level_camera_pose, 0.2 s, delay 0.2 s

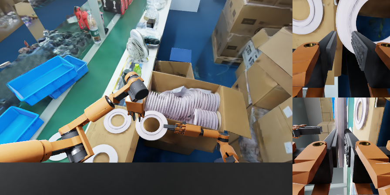R 122 781 351, -98 7 20, 7 100 -2, 8. L -49 704 365, 1 100 0, 98 -1 -20, 22. Base. Camera 924, 0 81 59, 100 0 0
R530695338402507520507600498008 L488676341501600500598499480022 B500500500

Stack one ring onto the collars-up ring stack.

R525696333402504520503600498000 L486677341500600499598500480024
